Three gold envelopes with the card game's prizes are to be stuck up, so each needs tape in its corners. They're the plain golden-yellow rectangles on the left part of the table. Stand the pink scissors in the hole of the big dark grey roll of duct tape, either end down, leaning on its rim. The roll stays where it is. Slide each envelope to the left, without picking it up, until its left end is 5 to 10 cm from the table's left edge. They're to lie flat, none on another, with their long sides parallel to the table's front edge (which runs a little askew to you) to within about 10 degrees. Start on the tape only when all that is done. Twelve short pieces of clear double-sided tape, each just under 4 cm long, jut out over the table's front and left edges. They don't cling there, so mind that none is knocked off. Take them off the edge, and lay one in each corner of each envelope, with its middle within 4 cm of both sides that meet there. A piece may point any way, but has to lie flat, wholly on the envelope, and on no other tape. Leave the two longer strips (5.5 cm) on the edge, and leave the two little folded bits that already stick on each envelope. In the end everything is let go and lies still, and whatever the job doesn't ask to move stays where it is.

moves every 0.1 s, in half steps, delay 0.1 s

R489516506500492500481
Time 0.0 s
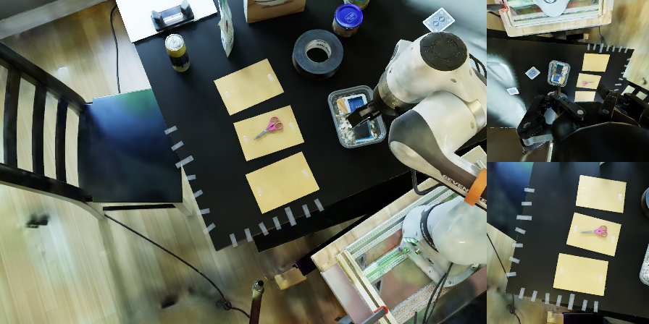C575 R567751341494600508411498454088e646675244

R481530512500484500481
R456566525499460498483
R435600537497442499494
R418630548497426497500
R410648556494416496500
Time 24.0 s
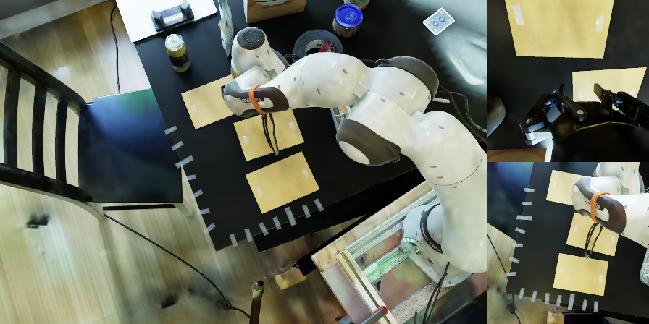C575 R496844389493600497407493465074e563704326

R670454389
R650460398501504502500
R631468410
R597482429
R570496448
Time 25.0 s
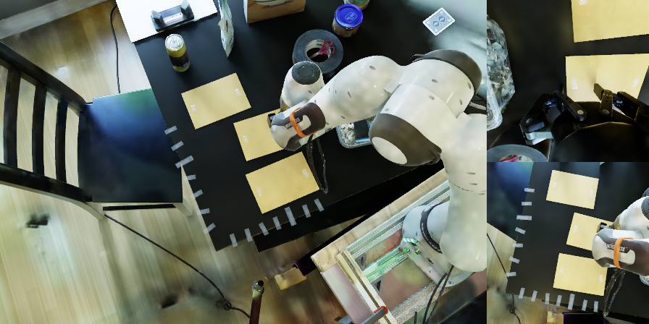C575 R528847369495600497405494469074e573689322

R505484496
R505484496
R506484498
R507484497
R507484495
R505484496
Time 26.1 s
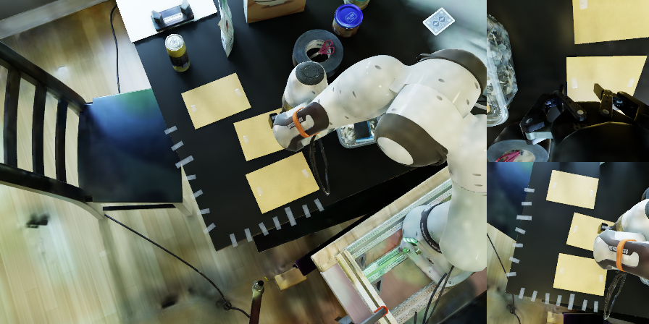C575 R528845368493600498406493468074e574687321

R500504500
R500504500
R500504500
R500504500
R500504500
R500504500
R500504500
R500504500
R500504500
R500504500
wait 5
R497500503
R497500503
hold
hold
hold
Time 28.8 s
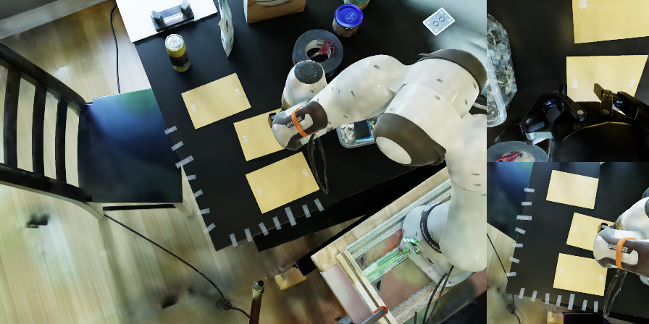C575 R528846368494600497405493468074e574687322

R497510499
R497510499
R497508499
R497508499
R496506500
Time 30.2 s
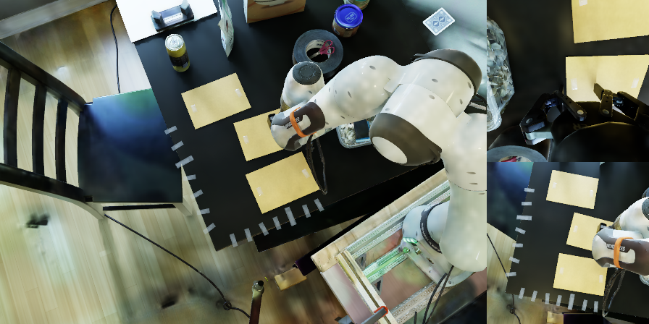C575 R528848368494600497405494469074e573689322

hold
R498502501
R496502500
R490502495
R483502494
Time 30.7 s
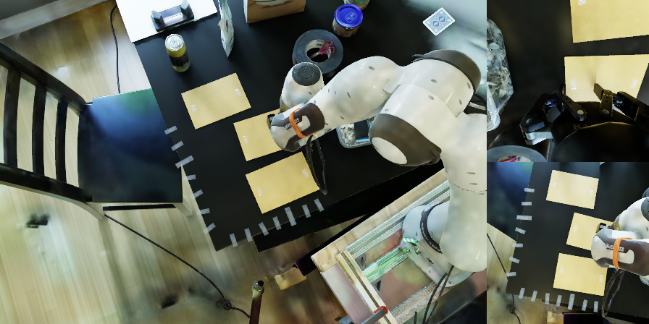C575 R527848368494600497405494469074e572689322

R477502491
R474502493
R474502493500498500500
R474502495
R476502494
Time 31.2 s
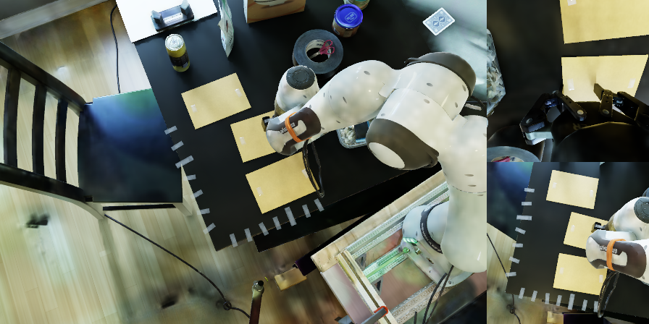C575 R523848366494600498405493469074e571690321

R476502494
R478502493499496498500
R477502491
R477502491
R477502491
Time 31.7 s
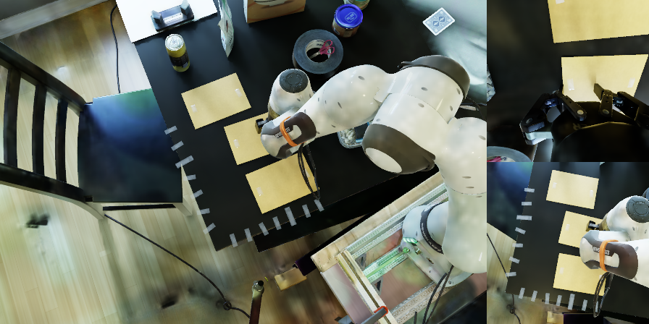C575 R518847365493600499406493468074e569690320

R480504493
R480504493497496497500
R482504492496496495500
R482504492496496495500
R481504490496496495500
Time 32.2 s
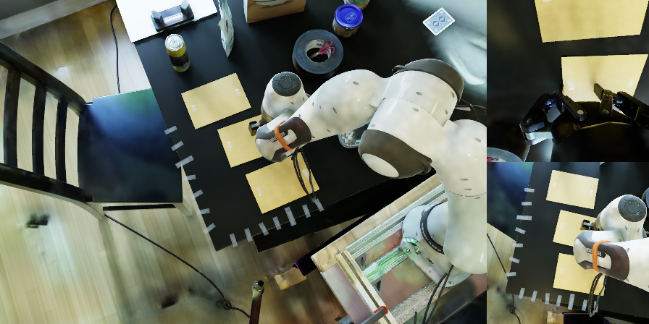C575 R513847364492600500406492467074e567691318

R481504490496496495500
R500500500500500500500
R500500500
R505500502
R505500502
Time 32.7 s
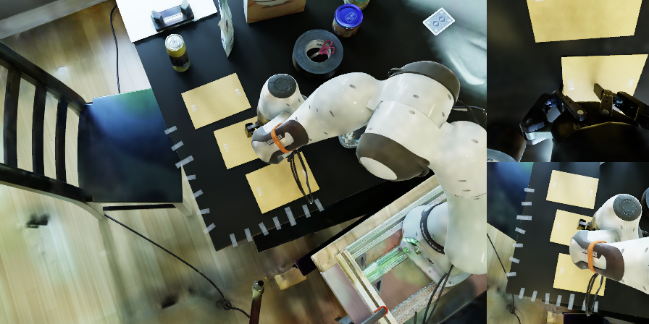C575 R510847362492600499406492466074e566692317

R503502501499500496500
R497504499496498495500
R492504497496498495500
R485502495496498495500
R485502493496496495500
R482502492496496495500
R484504491496496495500
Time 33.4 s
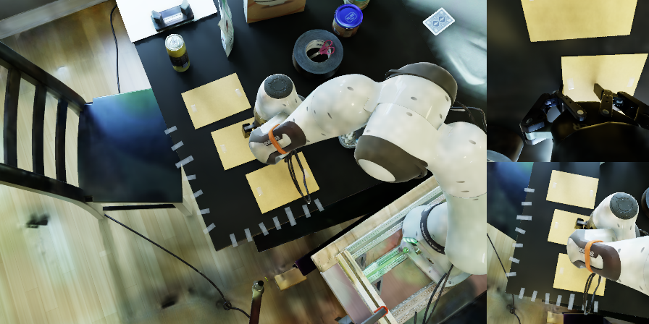C575 R508847362492600499406492466074e565692317

R485504493498496494500
R500500500500500500500
hold
R505500502
R505500502
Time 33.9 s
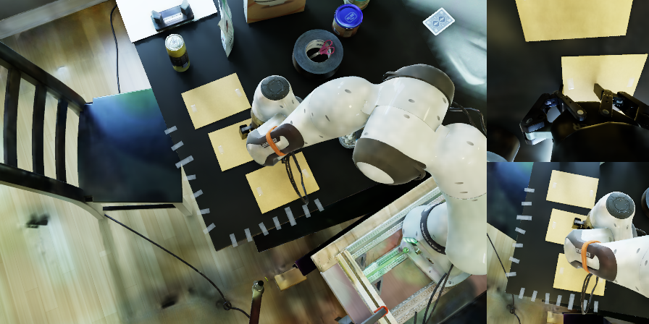C575 R506847361491600499406492466074e564693316

R501502504497500497500
R496502506496498495500
R488502502496498495500
R485502499496496495500
R481502496498496494500
R482502492498496494500
R482502492498496494500
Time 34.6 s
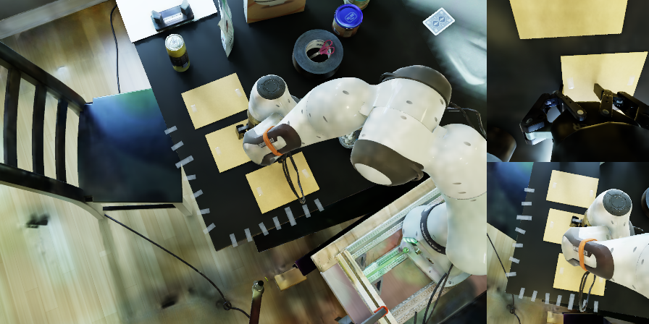C575 R503847361491600499407492465074e563694316

R482500492498494494500
R490500495498496494500
R497500499498496494500
R504500500498496494500
R507500502497496493500
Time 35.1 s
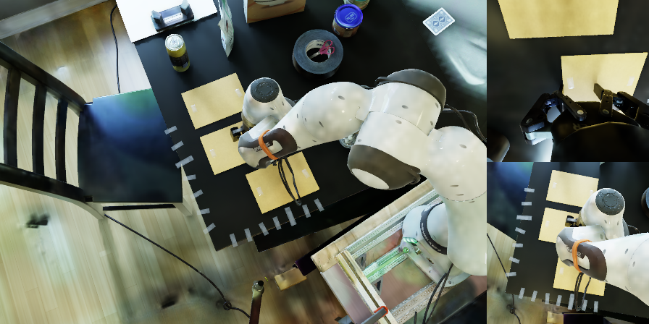C575 R500847359491600499407491464074e562695314

R507500502497496493500
R507500502498498494500
R507500502
R508500503
R507500502
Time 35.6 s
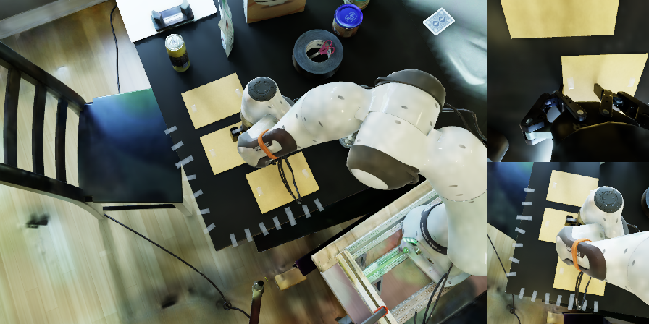C575 R500847359493600498407493463074e562695314

R505498502
R504498500
R504498500
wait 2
R503484501
R503470501
R511454494
R515438484
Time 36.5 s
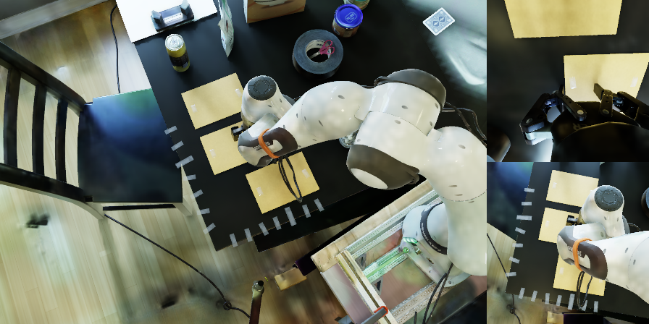C575 R501847360494600498407494463074e562694314

R549434449498498501500
R588434415
R624444387
R642452371
R640458372503498507500
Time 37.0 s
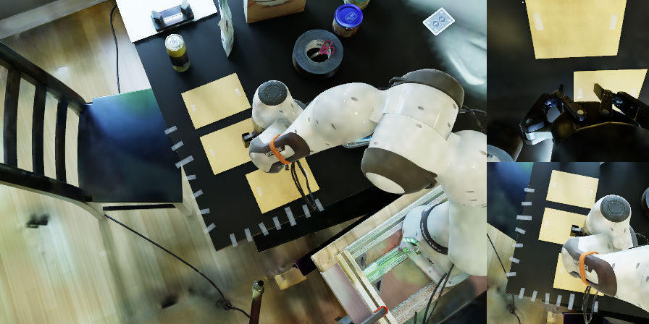C575 R512843351497600496407496463074e567687311

R632462379503498507500
R615468398504498509500
R602476419504498509500
R576490446504498509500
R554504469505498509500
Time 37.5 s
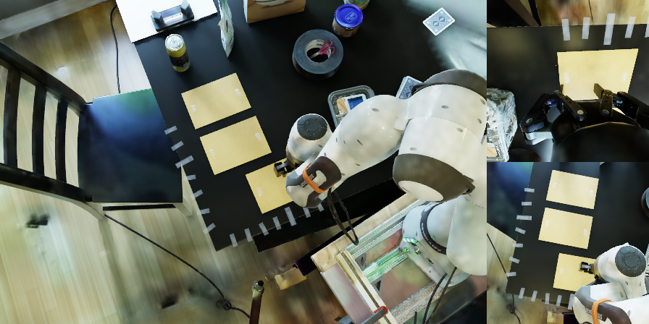C575 R533843330497600495407496463074e575679307

R530506489505498509500
R513508501505498507500
R503504507505498507500
R497498510507498506500
R493494509507498506500
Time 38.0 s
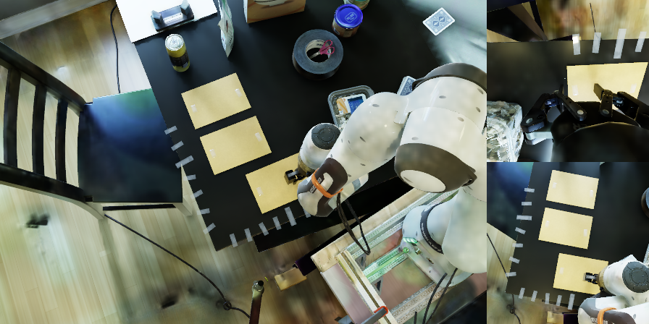C575 R539846326497600495407495463074e576680310

R493490509507498506500
R490490508505498507500
R490490508505498507500
R494490507504498505500
R500492506
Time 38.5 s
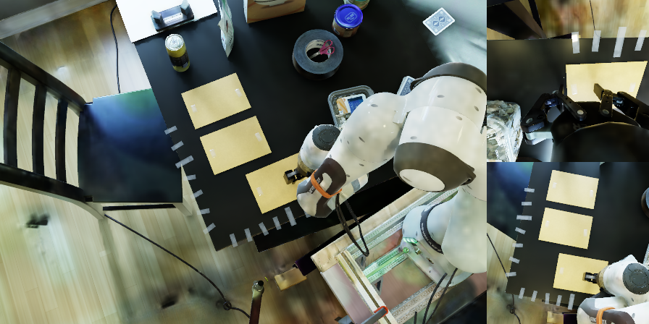C575 R538846327495600496408494462074e575680311

R503494503
R504496500
R504496499
R504496499
R502496499
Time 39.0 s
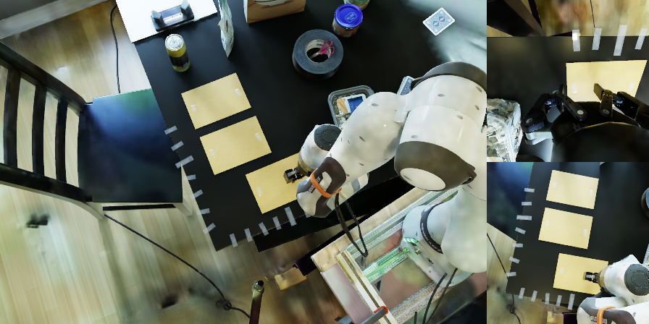C575 R538846327494600497408493462074e576680311

R500496500
R500496500
R500496500
R500496500
R500496500
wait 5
R497504497
R494508496
R494512496
R494514496
R497516497
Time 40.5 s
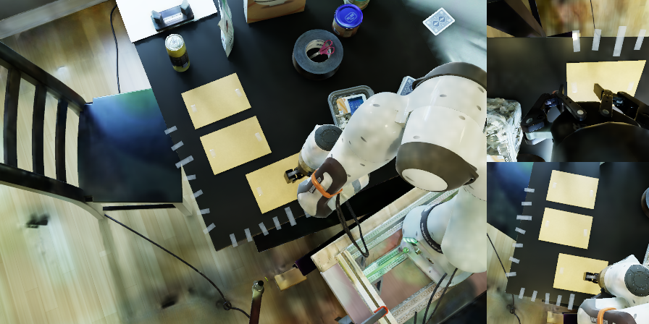C575 R538845327494600498408493462074e576679311

R497516499
R497516499
R497516499
R497516499
R496516500
R494512502
R493510503
R493504503
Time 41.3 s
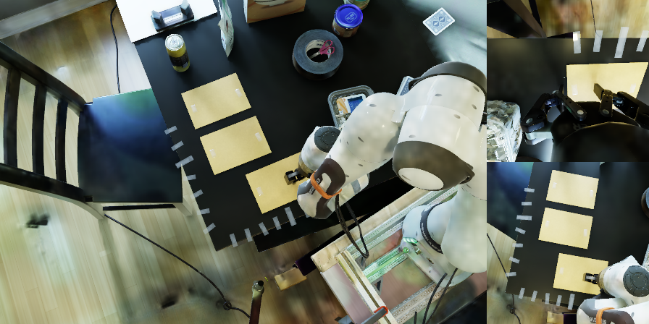C575 R539847327494600497408494462074e575681311

R494502502
hold
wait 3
R499498498
R494498496
R487498494
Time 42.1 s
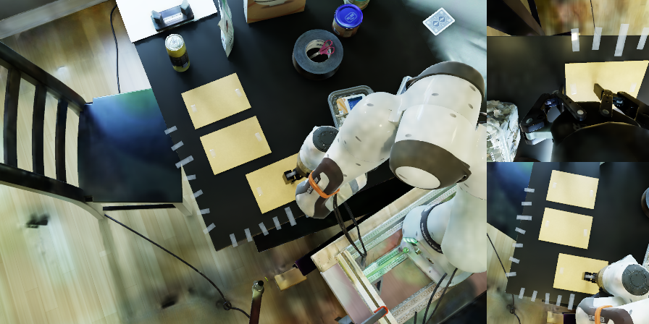C575 R538847327494600497408493462074e574681312

R481498490
R478498487
R478500487
R479502489
R479502491
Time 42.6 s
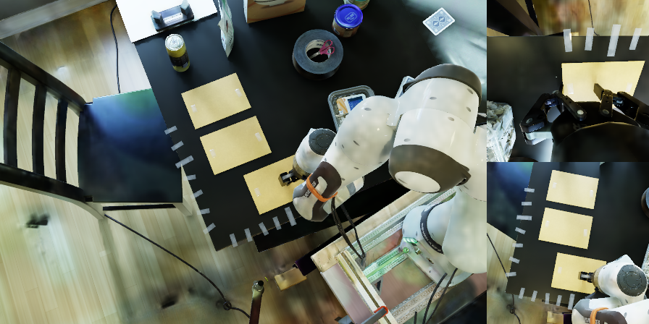C575 R534847325493600498408492462074e573682310

R481502490
R481504490
R481504490
R481504490
R481504488
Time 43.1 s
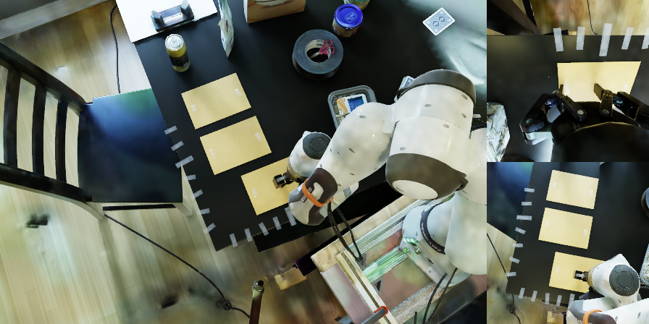C575 R530847324492600499408492462074e571682308

R481504488
R480504486
R481504488
R481504488
R481504488
